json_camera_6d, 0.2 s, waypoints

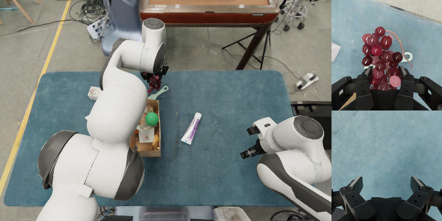R 370 176 763, 1 41 91, 93 -33 14, 85. L -58 -158 895, -6 40 91, 95 -27 18, 45. Camera 889, 0 -40 -92
{"right": {"position": [0.370, 0.176, 0.763], "rotation": [-0.356, -0.853, 0.381, 0.934, -0.328, 0.140], "gripper": 0.085}, "left": {"position": [-0.058, -0.158, 0.895], "rotation": [-0.319, -0.875, 0.364, 0.946, -0.271, 0.176], "gripper": 0.045}}

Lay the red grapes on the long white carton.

{"right": {"position": [0.371, 0.176, 0.763], "rotation": [-0.357, -0.853, 0.380, 0.934, -0.328, 0.141], "gripper": 0.085}, "left": {"position": [-0.117, -0.168, 0.897], "rotation": [-0.580, -0.769, 0.270, 0.809, -0.506, 0.299], "gripper": 0.005}}
